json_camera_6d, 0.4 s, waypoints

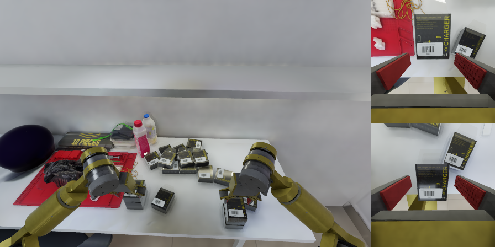R 203 310 702, 2 68 73, 100 2 -5, 82. L -228 295 728, 1 60 80, 100 3 -4, 81. Base. Camera 805, -1 -78 -63
{"right": {"position": [0.203, 0.310, 0.702], "rotation": [0.048, -0.735, 0.676, 0.999, 0.021, -0.047], "gripper": 0.082}, "left": {"position": [-0.228, 0.295, 0.728], "rotation": [0.051, -0.798, 0.601, 0.999, 0.035, -0.039], "gripper": 0.081}, "base": [0.000, 0.000, 0.000]}

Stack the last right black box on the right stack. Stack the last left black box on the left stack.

{"right": {"position": [0.293, 0.270, 0.759], "rotation": [0.368, -0.692, 0.621, 0.928, 0.229, -0.294], "gripper": 0.083}, "left": {"position": [-0.229, 0.294, 0.728], "rotation": [0.049, -0.798, 0.601, 0.999, 0.033, -0.038], "gripper": 0.083}, "base": [0.000, 0.000, 0.000]}
